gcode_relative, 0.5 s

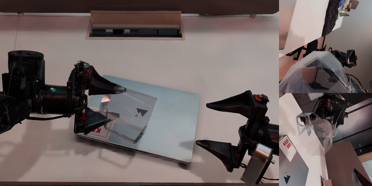R 304 -145 198, 23 97 1, 38 -10 92, 87. L 360 36 196, 12 -96 -25, 21 -22 95, 74. Camera 72 -10 603, 61 0 -79, -1 -100 0

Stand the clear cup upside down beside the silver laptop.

T1 G91 G1 X-8.2 Y-27.9 Z-1.3 A4.3 B7.7 C-5.9 S87.8
T2 G91 G1 X20.5 Y33.1 Z-14.9 A10.3 B-10.6 C-10.3 S52.4
